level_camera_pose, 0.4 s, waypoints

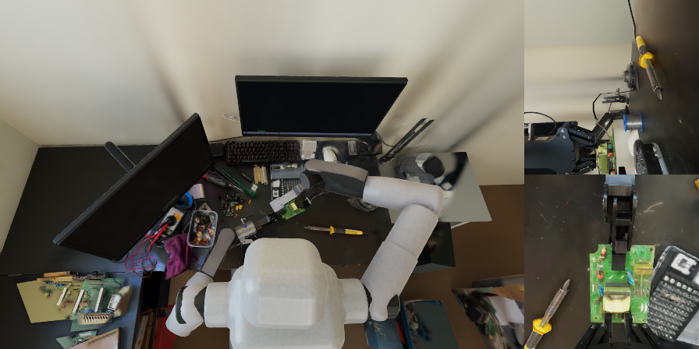R 142 1077 350, -6 100 -3, -45 0 90, 14. L 85 1096 319, 90 1 44, -1 100 1, 4. Camera 1192, -1 91 41, 100 1 0
R535769338494600497455500590014 L521774330590501544499600501004

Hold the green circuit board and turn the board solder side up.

R536770338494600497456500590012 L521774330590501544499600501000
